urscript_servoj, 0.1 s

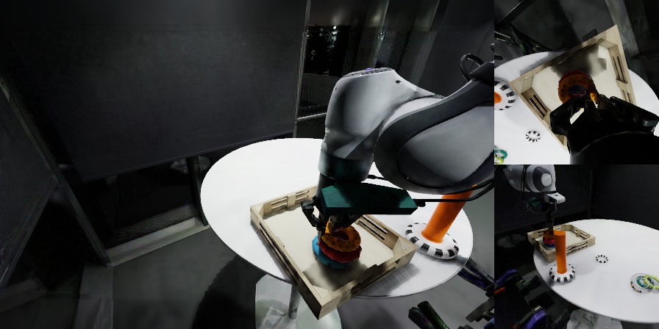R joints 17 19 9 -131 -3 149 61, 485 241 75, 1 3 -100, 53 84 3, 15. Camera 285 553 445, 77 -42 -48, -50 -87 -4
servoj([0.2970, 0.3371, 0.1560, -2.2856, -0.0452, 2.6036, 1.0731])
rq_move(211)

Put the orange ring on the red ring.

servoj([0.2936, 0.3274, 0.1585, -2.3118, -0.0201, 2.6384, 1.0507])
rq_move(138)
